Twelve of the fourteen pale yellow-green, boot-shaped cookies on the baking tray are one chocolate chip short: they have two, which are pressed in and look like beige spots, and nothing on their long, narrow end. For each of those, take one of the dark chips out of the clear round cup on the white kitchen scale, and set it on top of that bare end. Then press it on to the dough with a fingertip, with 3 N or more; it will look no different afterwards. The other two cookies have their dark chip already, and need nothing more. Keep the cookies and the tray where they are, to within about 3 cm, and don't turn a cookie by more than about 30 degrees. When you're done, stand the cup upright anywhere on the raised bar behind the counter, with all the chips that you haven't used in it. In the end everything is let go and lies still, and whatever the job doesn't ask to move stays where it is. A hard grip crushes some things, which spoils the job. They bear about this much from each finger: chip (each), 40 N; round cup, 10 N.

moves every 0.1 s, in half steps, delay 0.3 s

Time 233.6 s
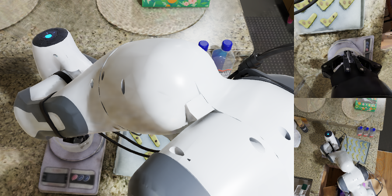C553 R462695360506600495478496403013e523569284

hold
hold
hold
R500482500
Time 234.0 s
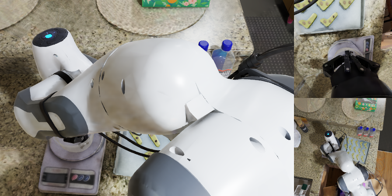C553 R462695360506600495478496403004e524569283

R496464501
R491430502
R487400506
R500398508502504500496
R514406511502510500496
R565440523502528502496
R607470536504544503496
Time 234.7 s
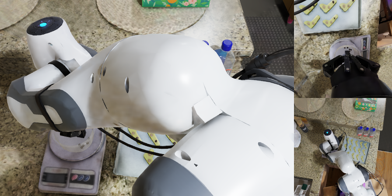C553 R460685361506600495478496403004e525567281

R661490550505562503496
R695500553505576503496
R711508556509584504496
R715512555512588502496
